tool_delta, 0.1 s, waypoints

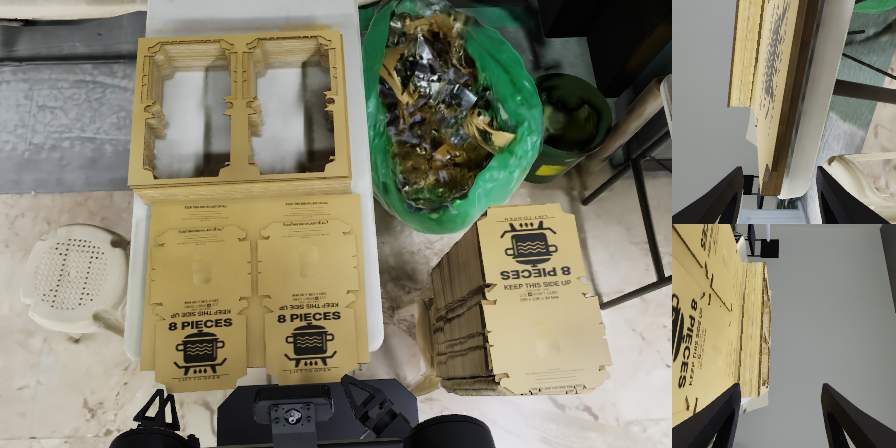R 23 1152 69, -69 0 72, 0 -100 0, 52. L -372 1304 46, 13 15 98, 19 97 -17, 49. Camera 1324, 0 95 32, 100 0 0

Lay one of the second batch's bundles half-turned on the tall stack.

R501500500500500500499 L506494511500502500501
